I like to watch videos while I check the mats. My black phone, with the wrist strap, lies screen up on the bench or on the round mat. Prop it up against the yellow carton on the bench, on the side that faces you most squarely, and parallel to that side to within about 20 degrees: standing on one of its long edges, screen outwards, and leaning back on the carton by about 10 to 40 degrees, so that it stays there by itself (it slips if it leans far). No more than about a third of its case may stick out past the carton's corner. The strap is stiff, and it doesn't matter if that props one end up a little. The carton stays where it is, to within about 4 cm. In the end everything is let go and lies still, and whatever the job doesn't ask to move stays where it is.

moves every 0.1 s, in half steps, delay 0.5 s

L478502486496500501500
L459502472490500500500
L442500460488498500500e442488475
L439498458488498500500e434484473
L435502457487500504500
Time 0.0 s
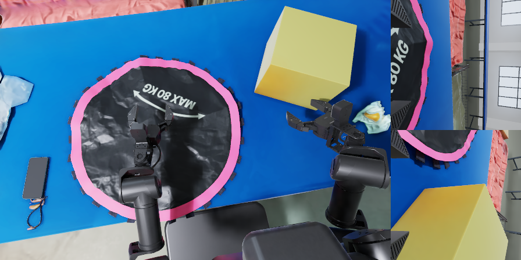C573 R602707340462556573589502545108e621703220 L466713346501526597600497500108e474708199

L460498474493500503500
L460498474492500500500
L454504465488500500500
L433498459487498502500
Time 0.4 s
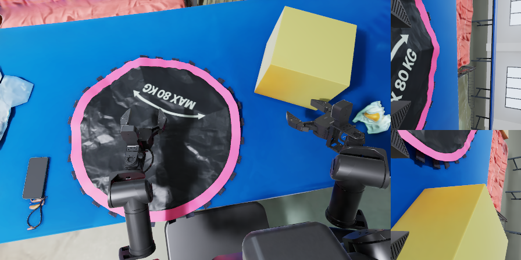C573 R602707340462556573589502545108e621703220 L458714340501533594600496500108e468707196

L461498472494500501500e470486484
L458498474494498501500e470486484
L452504464490500500500
L435500457487498502500
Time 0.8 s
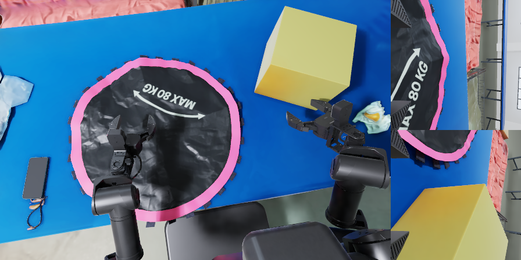C573 R602707340462556573589502545108e621703220 L448715334501540592600497500108e461705193

L460500474492498500500
L462500474492500500500
L452504464490502500500
L433502457487498502500
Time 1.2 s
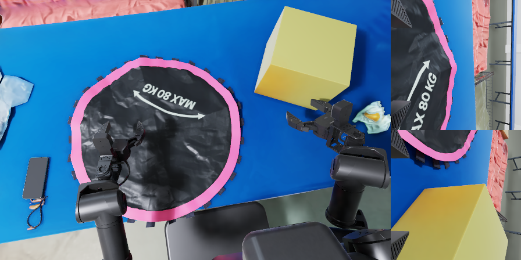C573 R602707340462556573589502545108e621703220 L439715327501546589600497501108e454702190

L459506472492498500500
L460502474492498500500
L450508464488500498500
L433504457488498500500
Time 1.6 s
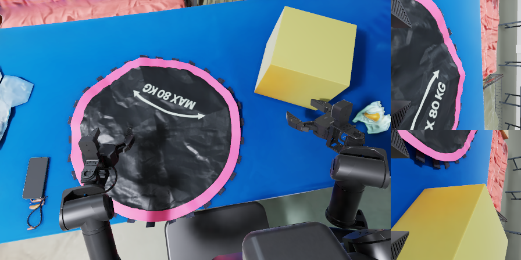C573 R602707340462556573589502545108e621703220 L430715321501552585600498501108e449699188

L459506472492498500500
L461506472492500500500
L452508462490500500500
L435506455487498502500
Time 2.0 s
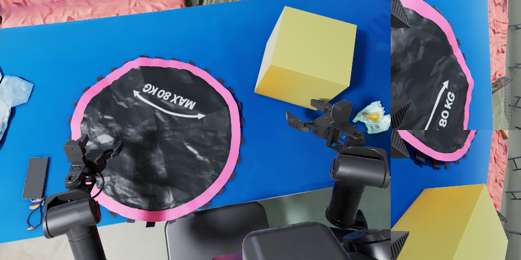C573 R602707340462556573589502545108e621703220 L420716314500558581600498501108e443695185

L461506472490498500500
L459506472490498500500
L450508464488500498500
L435508457488498500500
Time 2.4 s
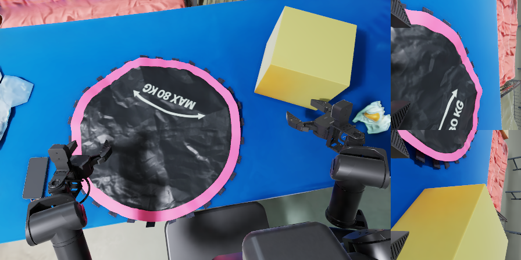C573 R602707340462556573589502545108e621703220 L411717308500564577600498501108e438690183

L459506472492498500500
L459508472492498500500
L450510464488500500500
L435510455485498501500
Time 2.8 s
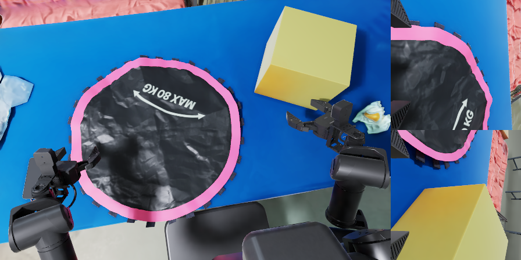C573 R602707340462556573589502545108e621703220 L401718301500569572600498502108e433685181

L459506472492498500500
L459508472492498500500
L448512462488500500500
L435512455485500501500
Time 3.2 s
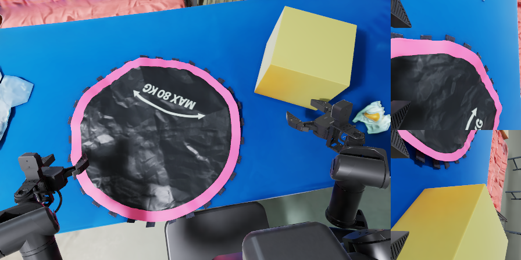C573 R602707340462556573589502545108e621703220 L392719294500574567600498502108e428680179

L459510472490498500500
L461510472490498500500
L450512462486500499500
L438516453484498501500
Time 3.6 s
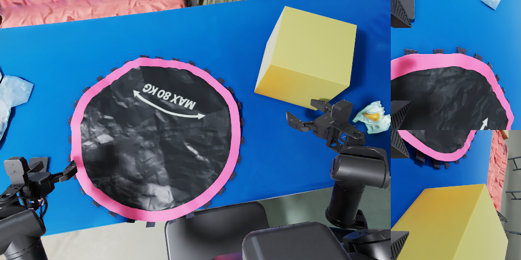C573 R602707340462556573589502545108e621703220 L383720288500579561600498503108e424674179

L461512470490498500500
L463516470488500500500
L450518464484500499500
L443518458484498501500
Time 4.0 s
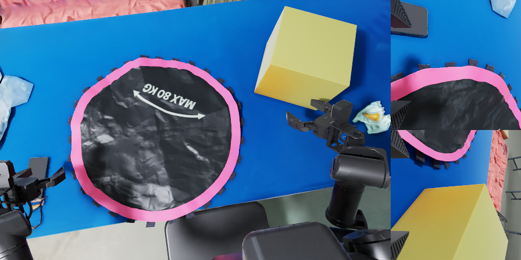C573 R602707340462556573589502545108e621703220 L373722281500584555600499503108e420667179

L461514470490498500500
L470514476490498500500
L472514478490500500500
L473512481492500500500
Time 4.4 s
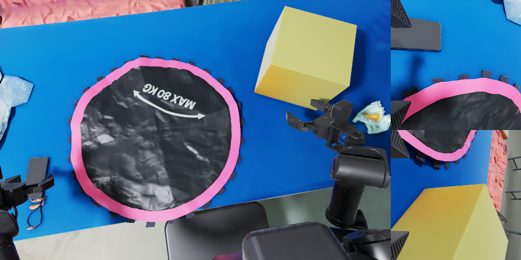C573 R602707340462556573589502545108e621703220 L364724275500588547600499503108e417661182

L477512481492498498500
L484508487494500499500
L485506491494500499500
L487506491
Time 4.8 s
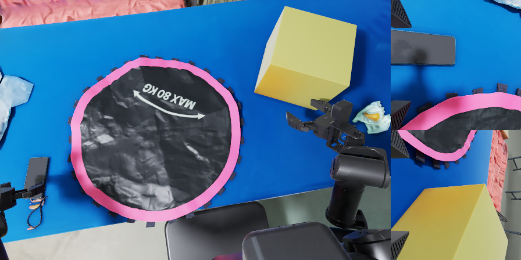C573 R602707340462556573589502545108e621703220 L356727269499592539600500504108e414656186

L488504489496500501500
L490506490
L489506492496500499500
L493504495
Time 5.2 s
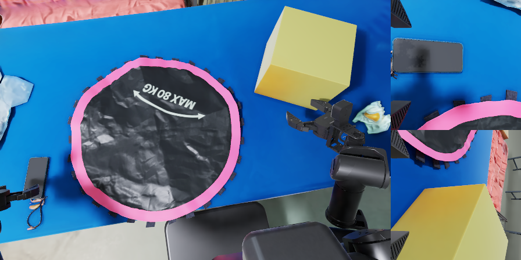C573 R602707340462556573589502545108e621703220 L351729266499594535600500504108e413652189

L496500497
hold
hold
hold
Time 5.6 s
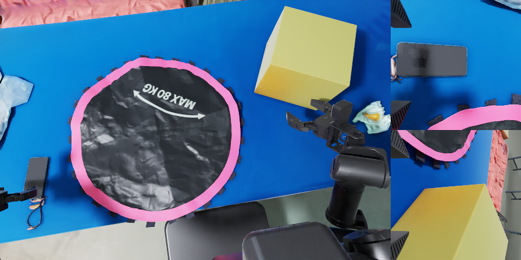C573 R602707340462556573589502545108e621703220 L349730264499595532600500504108e412650191

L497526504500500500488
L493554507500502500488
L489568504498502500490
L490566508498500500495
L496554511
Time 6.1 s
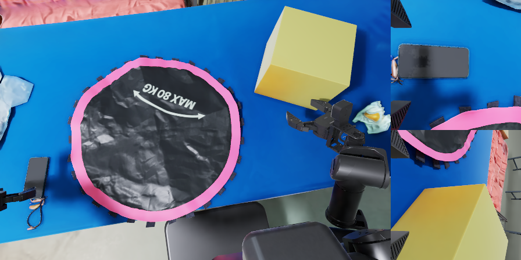C573 R602707340462556573589502545108e621703220 L348731263499595531600500504108e412650193

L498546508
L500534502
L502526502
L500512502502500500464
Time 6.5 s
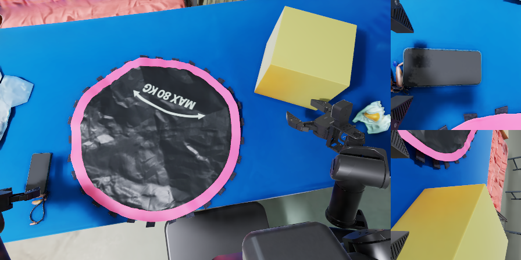C573 R602707340462556573589502545108e621703220 L347741264499595530600500503096e413654198

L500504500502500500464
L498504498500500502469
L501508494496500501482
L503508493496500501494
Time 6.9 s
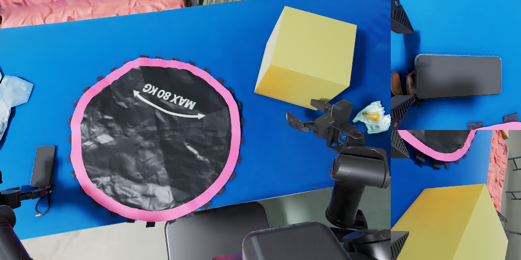C573 R602707340462556573589502545108e621703220 L347750265499595531600500503096e415661205

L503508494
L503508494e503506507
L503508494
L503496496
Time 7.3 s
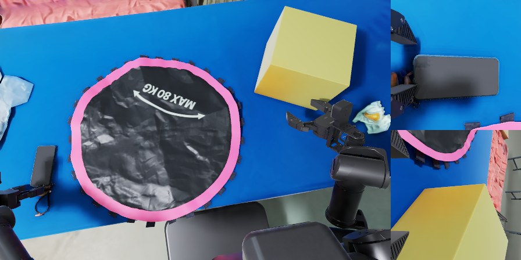C573 R602707340462556573589502545108e621703220 L346749266500595533600499503065e415661205

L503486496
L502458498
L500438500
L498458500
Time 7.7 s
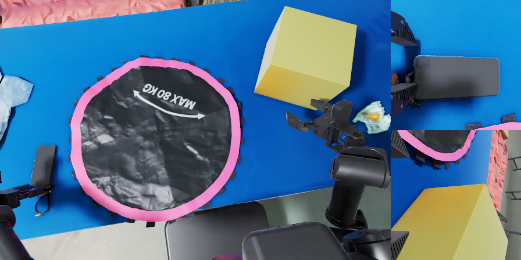C573 R602707340462556573589502545108e621703220 L346749266499595532600500503063e415661204

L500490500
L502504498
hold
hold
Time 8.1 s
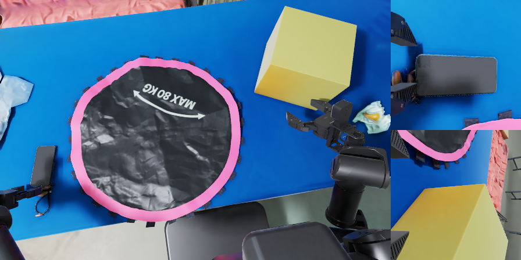C573 R602707340462556573589502545108e621703220 L347744265500595531600499504062e414658201

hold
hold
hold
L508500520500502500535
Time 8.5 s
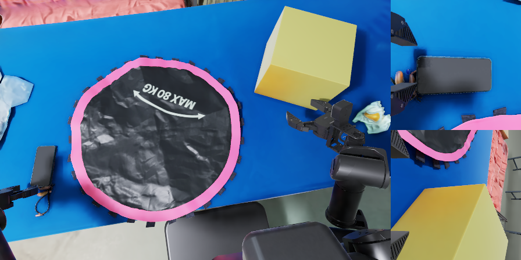C573 R602707340462556573589502545108e621703220 L347740265499595531600500503062e413656199

L517500538502502500535
L524506554502502498527
L522512555500500500511
L518522544
L509528528
L502534509
L500534502
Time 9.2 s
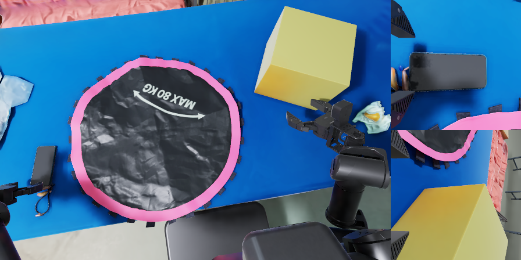C573 R602707340462556573589502545108e621703220 L349741269499595531600500502090e414657201

L496528497
L498522498
L498512500500500500464
L498504498500500500464
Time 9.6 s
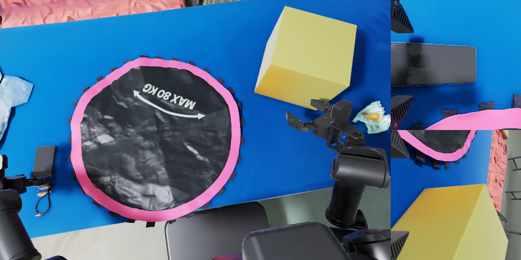C573 R602707340462556573589502545108e621703220 L352746277500595531600500502096e416661208

L498500500500500500470
L498500498500500500484
L498500500500500500484
L500500498500500500484
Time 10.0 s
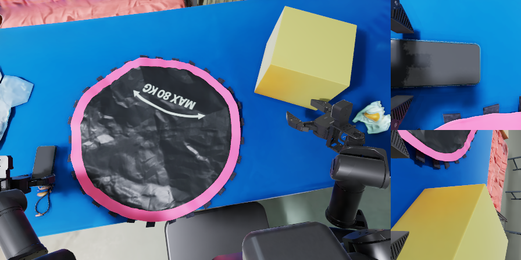C573 R602707340462556573589502545108e621703220 L352751277500595531600500502094e417663211

L500488500
L500476500
L498450502
L500434502
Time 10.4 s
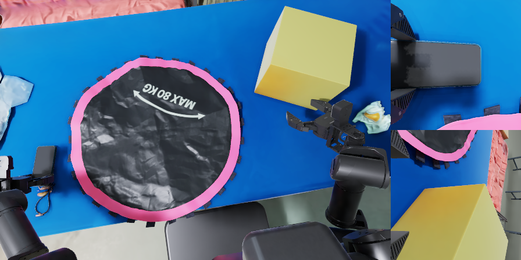C573 R602707340462556573589502545108e621703220 L352751277499595532600500503077e417663211

L499454504
L501486504
hold
hold
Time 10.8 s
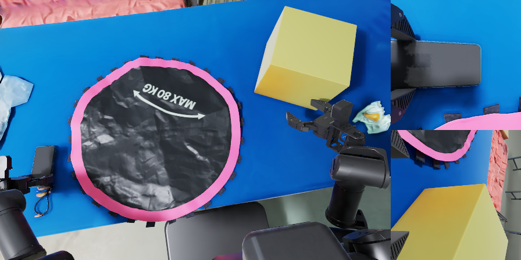C573 R602707340462556573589502545108e621703220 L352748276500595531600499503077e417662209

hold
hold
hold
hold
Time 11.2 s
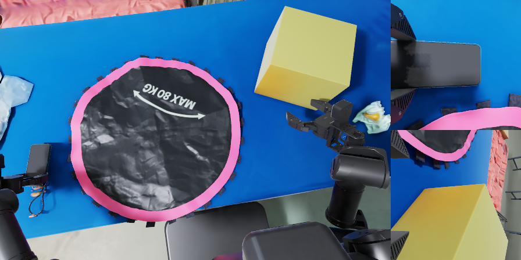C573 R602707340462556573589502545108e621703220 L352742277499595531600500503077e415659205

L521488506500508500490
L543478510500518500490
L559476511500522502490
L565480511500520502490
L571482510498520502490
L542492504498512502490
L542492506500510500490
L557490509500512500490
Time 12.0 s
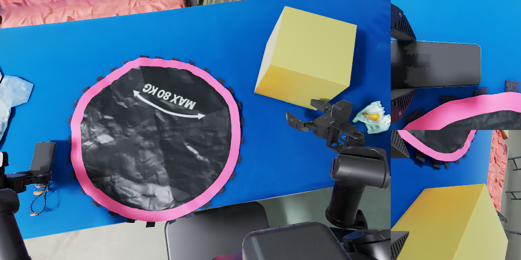C573 R602707340462556573589502545108e621703220 L358738278502595532600499495077e414657202

L572484516500516500490
L543490508500510500490
L543494508500510500490
L559494509500512502490
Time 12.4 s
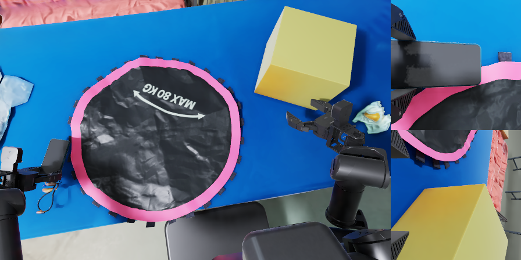C573 R602707340462556573589502545108e621703220 L369735280505595531599500484077e412653195

L574490516500514500490
L545492511500508500490
L543494510500508500490
L557494511500510502490
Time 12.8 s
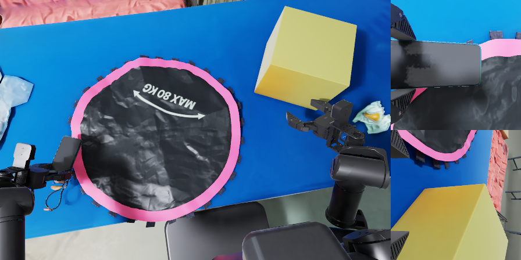C573 R602707340462556573589502545108e621703220 L380733282508595530597500477077e412652192

L577492515502514500490
L547494509502510500490
L545496509500508500490
L559496511500510500490
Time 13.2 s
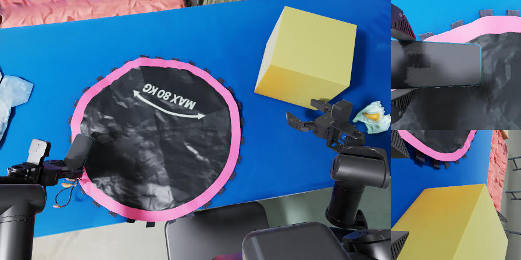C573 R602707340462556573589502545108e621703220 L391732284510595529595499470077e413653191

L576492517500514500490
L545494511500508500490
L545494511500508500490
L559496511500510500490
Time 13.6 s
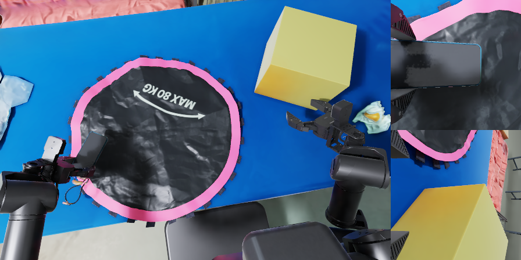C573 R602707340462556573589502545108e621703220 L402731286512595529593500463077e413653191

L576494517500512500490
L543496510502508500490
L545496511502508500490
L559498511500510500490
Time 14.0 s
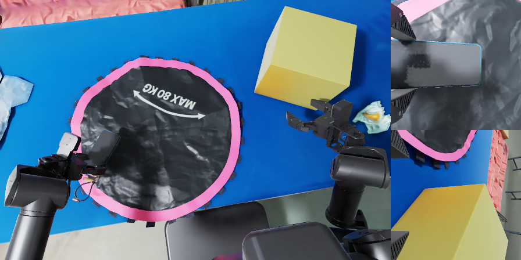C573 R602707340462556573589502545108e621703220 L413730289514595528590500457077e413653192

L579496515500514500490
L546496513502508500490
L546498513502508500490
L559500513500508500490
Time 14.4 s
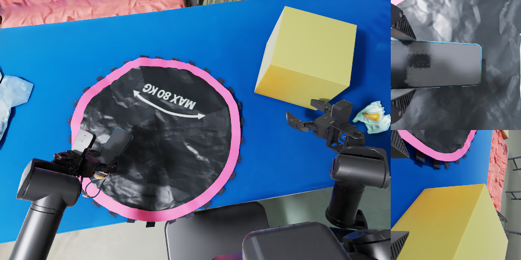C573 R602707340462556573589502545108e621703220 L424729291515595527587500452077e413654195

L579498515500512500490
L546496513502508500490
L546496513502510500490
L559500513500510500490
